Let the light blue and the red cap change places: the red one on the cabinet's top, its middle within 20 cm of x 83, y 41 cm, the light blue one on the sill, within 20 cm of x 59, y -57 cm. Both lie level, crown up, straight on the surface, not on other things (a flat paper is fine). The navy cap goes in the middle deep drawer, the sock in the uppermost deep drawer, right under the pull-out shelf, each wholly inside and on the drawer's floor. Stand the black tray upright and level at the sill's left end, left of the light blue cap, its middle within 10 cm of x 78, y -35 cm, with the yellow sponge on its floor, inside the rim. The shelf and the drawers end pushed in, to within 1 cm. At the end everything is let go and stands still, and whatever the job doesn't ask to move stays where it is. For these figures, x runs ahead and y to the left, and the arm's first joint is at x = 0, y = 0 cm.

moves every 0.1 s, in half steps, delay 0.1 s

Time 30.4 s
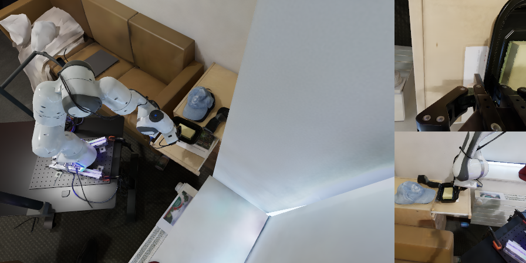C563 R475807389525596509544480588012e395657370

R496490498
R498496500
hold
R500506500
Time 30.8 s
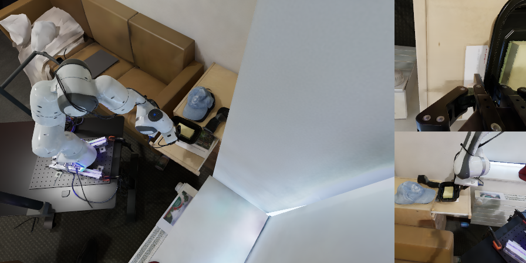C563 R474805388525596509544480588012e393655369

R502506500
R504504502
R504504502
R504504502
R504504502
R504504502
R504504502
R489490481
R476474459
R450450422
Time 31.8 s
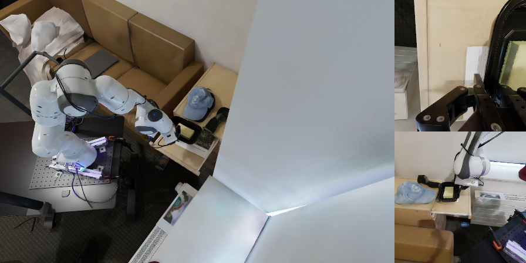C563 R473806387524596509545480587012e392654367

R429424389
R420410358
R417406340498500498490
R426420328496502500490
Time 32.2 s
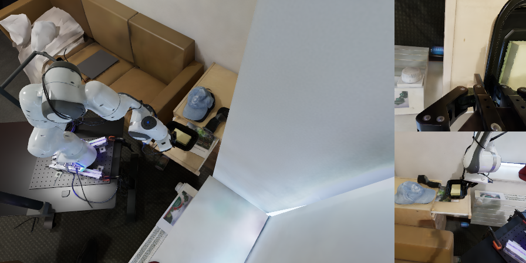C563 R466797370525596510546479586012e384648358

R436436323496504500490
R454456324496504500490
R468470324498504500490
R490480327498504500490
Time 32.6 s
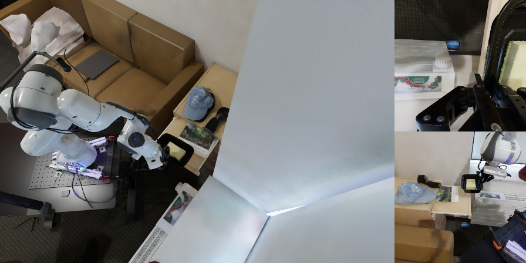C563 R459790341526596508550480584012e374642347

R512484330498506500490
R551486340
R581492344500502500490
R617504357
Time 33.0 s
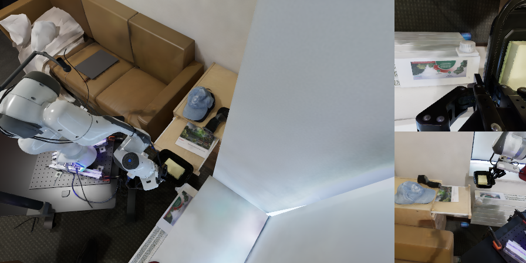C563 R461787319526596506554480582012e372643341

R638514366
R658524379
R669528388
R675530394
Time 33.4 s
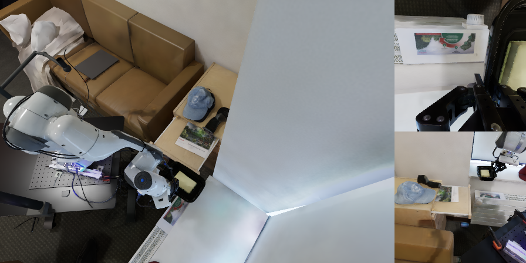C563 R481786299527596507554479582012e381651332

R679530394
R673530394
R665528394
R647530401
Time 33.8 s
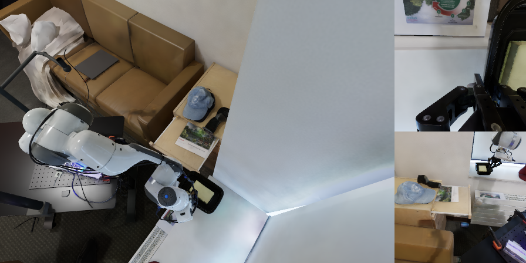C563 R501787288527596508553478582012e392664326

R630532410496500504490
R604542427494500504490
R581548440494500504490
R558560453492500504490
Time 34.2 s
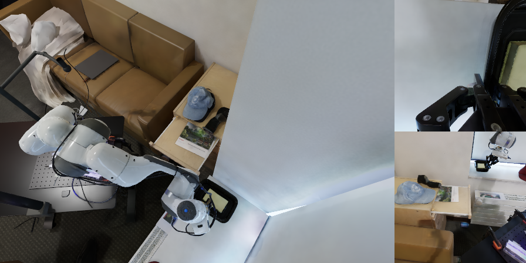C563 R517790279527596510553477582012e402680321

R542566462492500504490
R527560469492500504490
R519550475492500504490
R513536477492500504490
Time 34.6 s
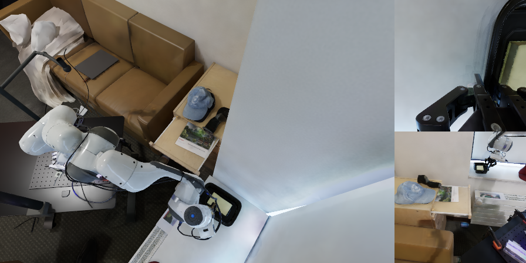C563 R522799276527596510553476581012e406691319

R511522478492500504490
R509512478492500504524
R505512482492500504524
R503512482492500504524
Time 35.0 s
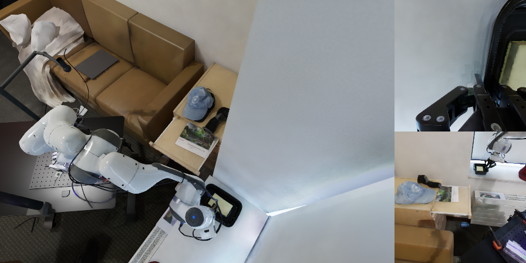C563 R523801275528596510553476581021e407694319

R501512482492500504515
R503510482492500504505
R503508486492500504500
R502506490494500504500
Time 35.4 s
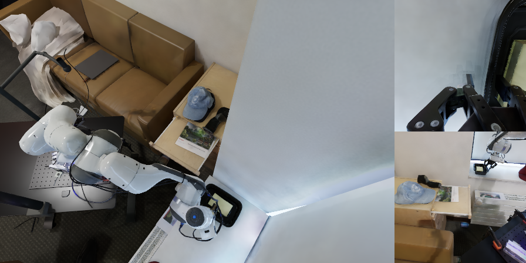C563 R523802274527596508553478582036e407695319

R500502496
hold
hold
hold
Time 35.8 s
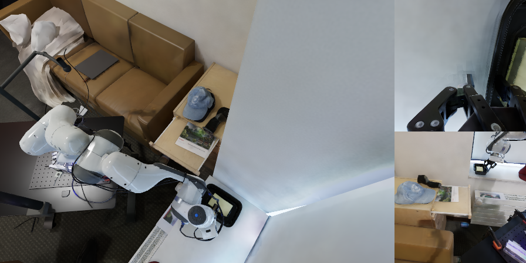C563 R524802273526596506553481582035e408697320

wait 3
R492472500
R484444497
R472412499
R458390502
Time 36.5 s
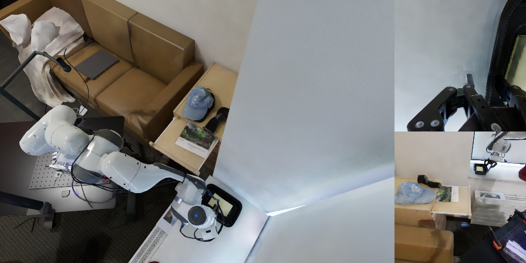C563 R524798272526596505553481582035e407694320

R433402521502494504500
R414422540500488506500
R397456561498482508507
R388480575498476508507
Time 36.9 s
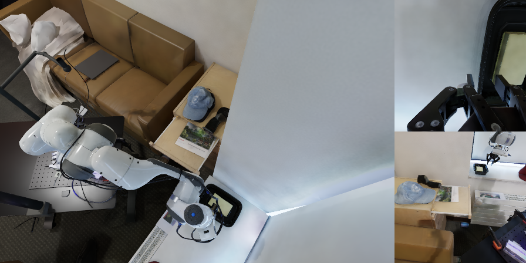C563 R519786273525597506552482584036e403682321

R386494581496474508506
R386498583494474506505
R388496585494474506505
R388492585492474506500
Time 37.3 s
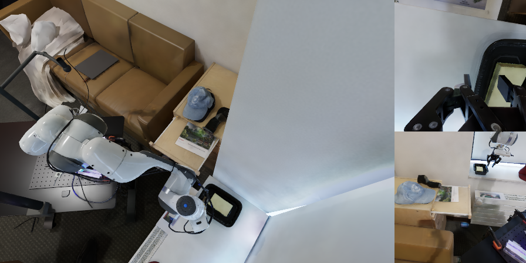C563 R508786281520598506544485588045e399672324

R411488566494480502500
R411488566494478502500
R409490566494476502500
R401494571492474504500
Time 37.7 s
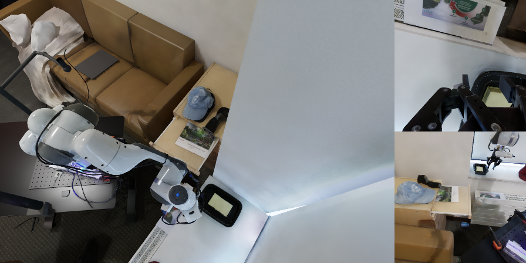C563 R497787290516599506535489593047e393663328

R419492560494480502500
R417494564494480502509
R415496568492478502509
R406500574492474502507
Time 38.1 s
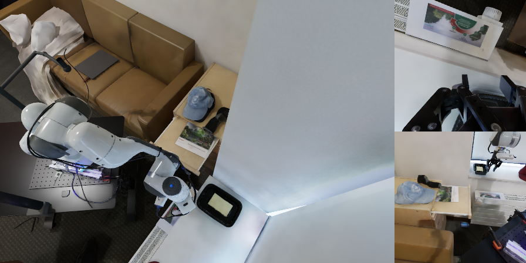C563 R489788297513599505529492595052e390658331

R423498561494478500500
R421500564494478500504
R419504564492478502500
R415508570492476502505
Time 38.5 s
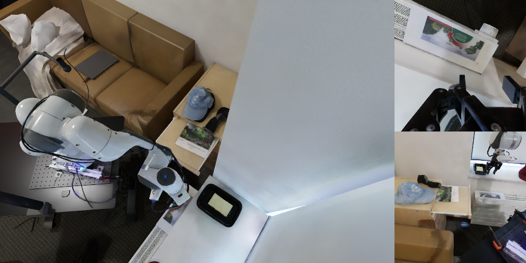C563 R479790305509600503519495598060e386653335

R412514578494468498500
R412516582496460494500
R421512568498462494500
R421514568500460492508
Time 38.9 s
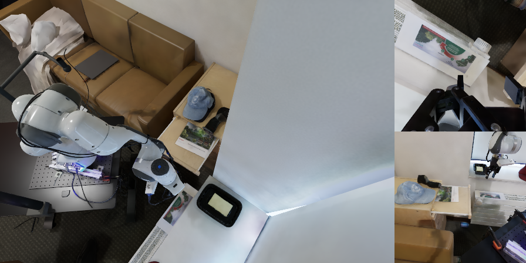C563 R472794315508600503506497600060e384650338

R421516568500458490508
R427514561500464490507
R427520565500462490500
R427524567502460490500
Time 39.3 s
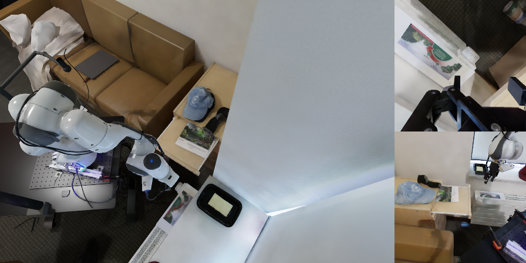C563 R464798324510599505488496599069e382649338

R433520561502464492500
R433526563502464492507
R435530565500462490507
R441532561500464490507
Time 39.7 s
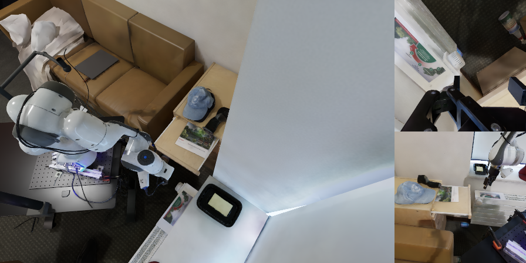C563 R457803333511599508470495595073e382649338

R441538565502462490500
R439542567502460490500
R445540560502462490500
R445544562500460490507
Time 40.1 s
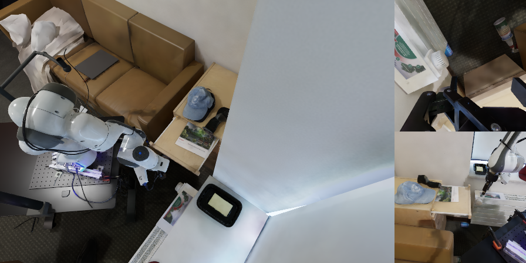C563 R450809343512599512452495588076e384651336

R445548566502456490507
R453538554500464490506
R462536548500468492500
R468534541500470492500
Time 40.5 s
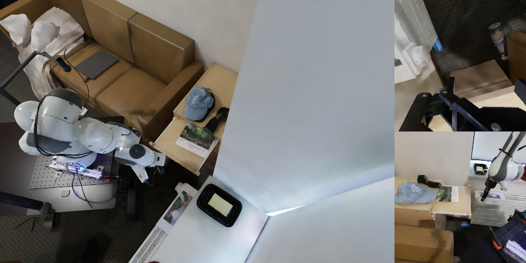C563 R445815351512598515439495579084e388655335

R474546539500478492500
R478558541498486494500
R488574541498490494500
R500586542498492496500
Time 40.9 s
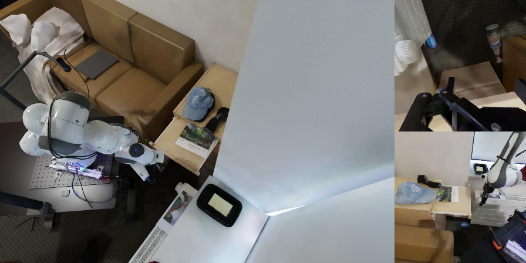C563 R442823357512598517432496573084e395661335

R507574530500496496500
R515566527
R521556525
R526536533498502494500
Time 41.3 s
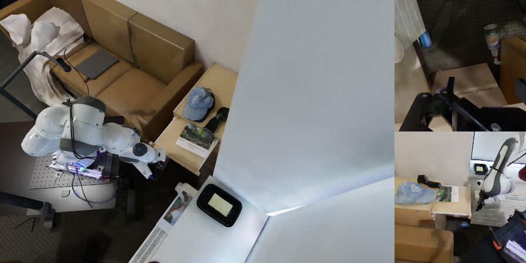C563 R443833362511598518430495571084e403669338

R532520546498502494500
R535506558498502494500
R539498562
R543494570
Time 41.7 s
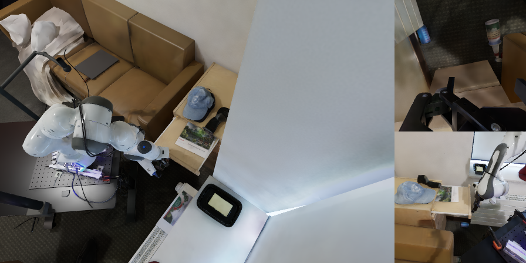C563 R448837369512598518430496571084e407674343

R546494578
R546494578
R550494584
R552494587
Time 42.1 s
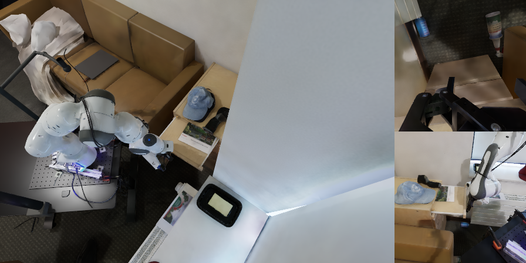C563 R454837378513598517430497571084e409675351

R548494578
R550494582
R552496585
R548496578
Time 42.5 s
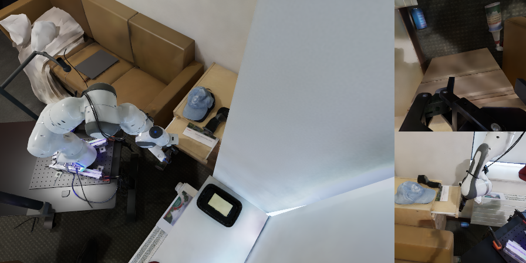C563 R462837390512598517430497571083e410677361

R552496583
R554496587
R550496580
R552496585
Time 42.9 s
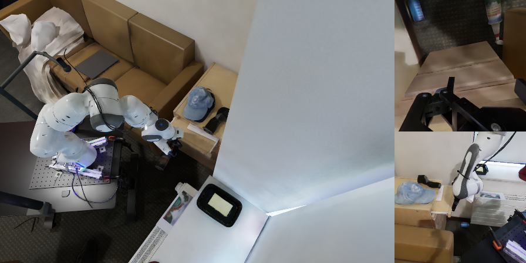C563 R469837401512598516430497571083e411679369

R554496587
R545496570
R539496562
R535496556
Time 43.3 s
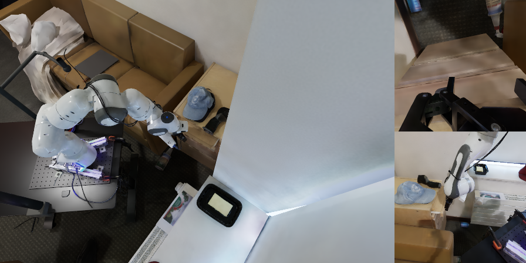C563 R475837411513598516430497571083e410682376

R534496552
R532496550
R524496539
R522496535
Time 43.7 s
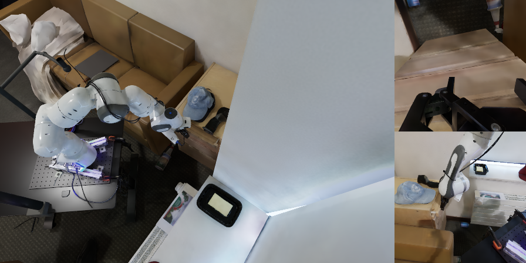C563 R478837416512598516429497571083e410683379

R521496531
R519496531
R517496527
R517496525
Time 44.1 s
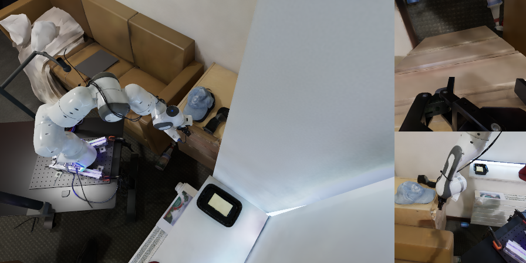C563 R480837420512598516429497571083e410685381

R517496525
R517496525
R517496527
R515496523
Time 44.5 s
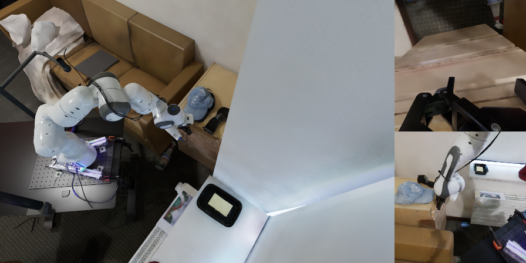C563 R482837422512598516429497571083e410686382

R511496519
R509496514
R509496514
R509496514
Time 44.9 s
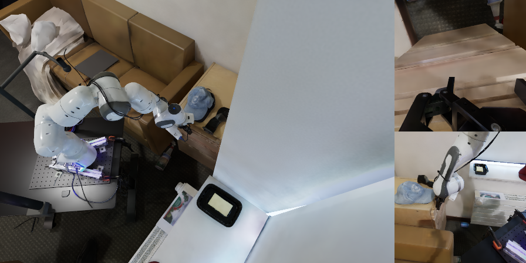C563 R482837423512598516429497571083e410686383

R509496514
R509496514
R509496516
R509494516
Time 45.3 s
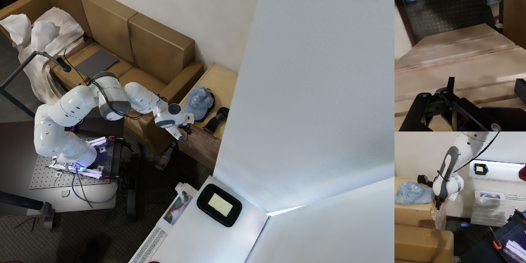C563 R482837422512598516430497572083e410686383

R509494516
R509494516
R509494516
R509494516
R496494496
R485494477
R471498469
R456502460
R431516477508504494500
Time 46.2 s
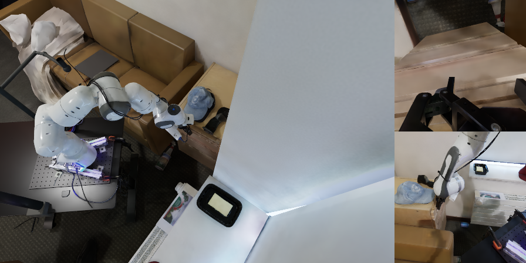C563 R482838420514598516432498573083e411686382

R414524498514506493500
R403534518519508489500
R399540527519510489500
R415534522516508491500
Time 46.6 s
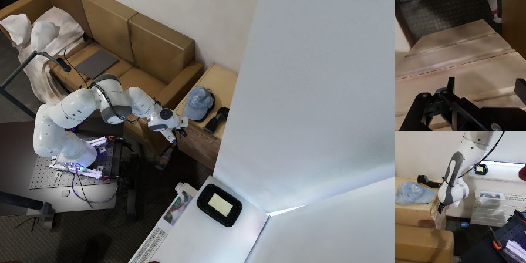C563 R474842422519596521435496576083e412688380

R419532524516510491500
R423530526517512489500
R431524525517512489500
R437520525514510491500
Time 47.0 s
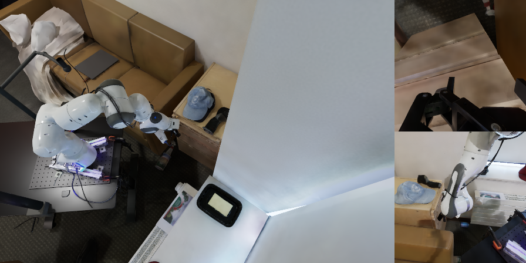C563 R463849428526592528439493579083e415696379

R463510526510506494500
R487498531506502496500
R508488534
R522484541
